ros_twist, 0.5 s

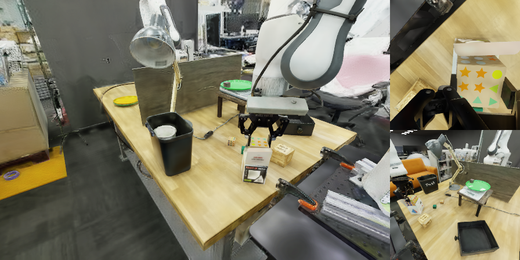R 318 110 140, -1 -1 -100, 74 68 -1, 56. Camera 28 568 479, 70 -51 -50, -59 -80 -2

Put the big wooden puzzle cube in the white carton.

twist: {linear: {x: 0.000, y: 0.000, z: -0.002}, angular: {x: 0.00, y: 0.00, z: 0.00}}
gripper: {position: 0.016}
